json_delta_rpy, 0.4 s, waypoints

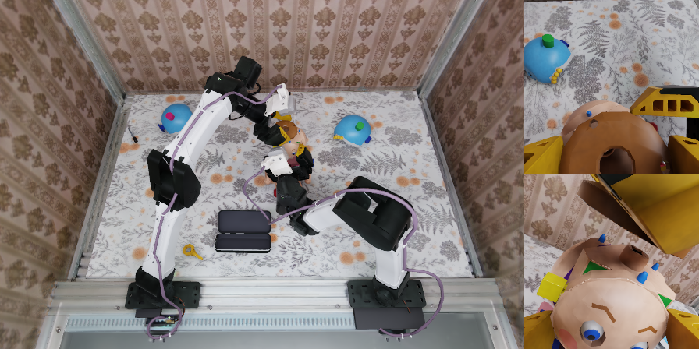R 371 -51 164, 100 -7 -2, -6 -87 49, 70. L 401 -43 233, -9 -78 -61, -100 8 5, 67. Camera -154 6 958, 49 2 -87, 0 -100 -3

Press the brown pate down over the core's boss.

{"right": {"position": {"x": -0.4, "y": -0.3, "z": -5.1}, "rotation": {"roll": -0.3, "pitch": 0.2, "yaw": 0.2}, "grip": 0.31}, "left": {"position": {"x": 6.8, "y": -17.0, "z": -4.4}, "rotation": {"roll": -0.1, "pitch": -1.5, "yaw": 0.0}, "grip": 0.29}}
